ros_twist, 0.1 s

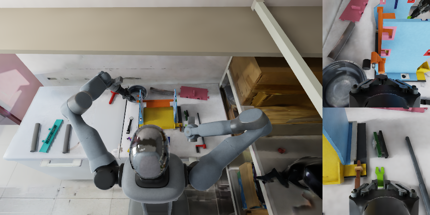R 417 -231 15, 50 -4 -86, -5 -100 2, 15. L 598 173 139, 2 -57 -82, -100 -3 -1, 0. Camera -174 -43 1177, 56 1 -83, 1 -100 -1

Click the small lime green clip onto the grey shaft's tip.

right_twist: {linear: {x: -0.007, y: -0.002, z: 0.054}, angular: {x: 0.00, y: 0.00, z: 0.00}}
right_gripper: {position: 0.000}
left_twist: {linear: {x: 0.000, y: 0.000, z: 0.000}, angular: {x: 0.00, y: 0.00, z: 0.00}}
left_gripper: {position: 0.000}
